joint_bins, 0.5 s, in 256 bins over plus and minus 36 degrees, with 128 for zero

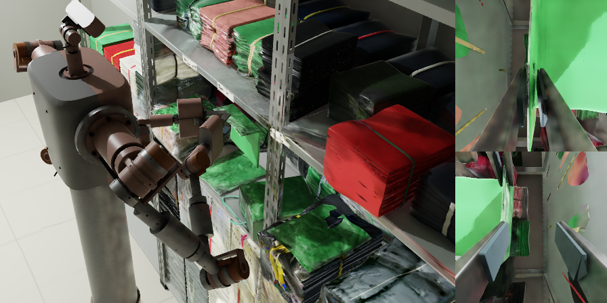R joints 125 -74 -142 -117 -12 45 -45, 459 -20 369, 84 55 0, 0 0 100, 46. L joints -80 -91 141 -114 65 31 37, 512 87 326, 92 -38 0, 0 0 -100, 9. Camera -386 -1361 1378, 44 69 -58, 84 -54 0

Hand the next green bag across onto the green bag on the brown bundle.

128 128 128 128 128 128 128 146 127 133 112 131 133 115 115 0
